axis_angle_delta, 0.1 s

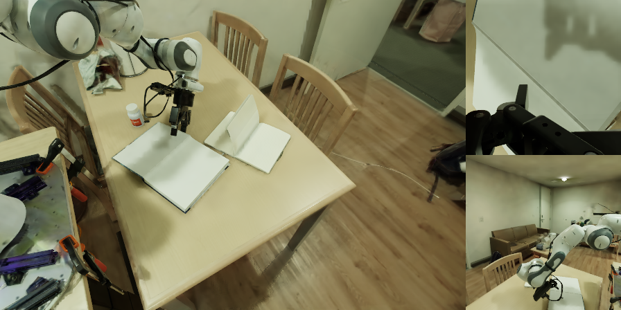R 488 202 44, -51 -51 -70, 48 51 -72, 87. Camera 348 -430 722, 32 52 -79, 86 -51 1

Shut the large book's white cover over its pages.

position: -0.5 -0.8 1.1; rotation: -0.66 0.51 0.55 5.3; gripper: 8.7
